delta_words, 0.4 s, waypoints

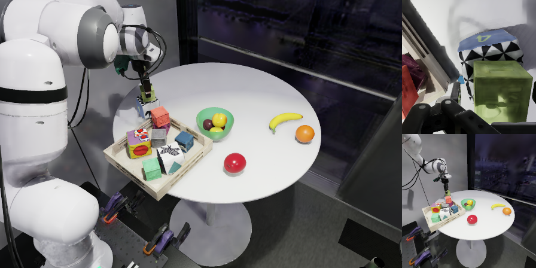R -229 654 918, 0 100 0, -33 0 94, 79. Camera 773, 0 70 71, 100 0 0

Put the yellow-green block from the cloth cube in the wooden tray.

R right 0 close 39
